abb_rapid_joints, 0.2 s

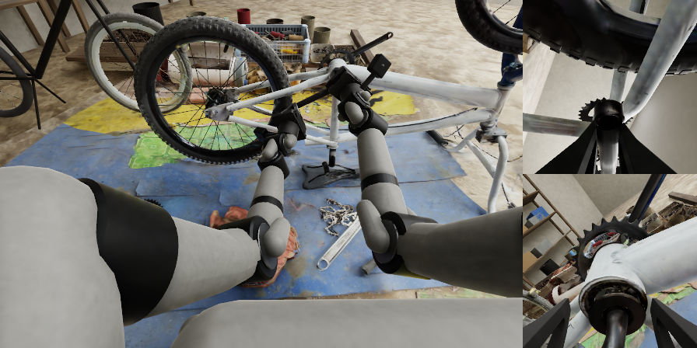R joints -17 -13 11 -80 27 11 0, 776 -174 447, 100 1 -1, 0 -80 -60, 65. L joints -11 -28 6 -59 89 15 -15, 743 -38 370, 96 -25 13, 0 46 89, 16. Torso joints 49. Base. Camera 63 58 786, 70 1 -72, 0 -100 -1
T_ROB_R: MoveAbsJ [-17.2,-13.2,10.8,-80.2,26.7,11.3,0.0], vmax, fine, tool0;
T_ROB_R: g_MoveTo 64.7;
T_ROB_L: MoveAbsJ [-11.1,-28.3,6.4,-58.9,88.8,15.0,-15.1], vmax, fine, tool0;
T_ROB_L: g_MoveTo 15.8;
Set_torso [49.0];
Set_base [0.0,0.0,0.0];

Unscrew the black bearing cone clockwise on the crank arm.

T_ROB_R: MoveAbsJ [-17.2,-10.6,8.5,-79.7,22.5,10.2,0.0], vmax, fine, tool0;
T_ROB_R: g_MoveTo 65.6;
T_ROB_L: g_MoveTo 9.3;
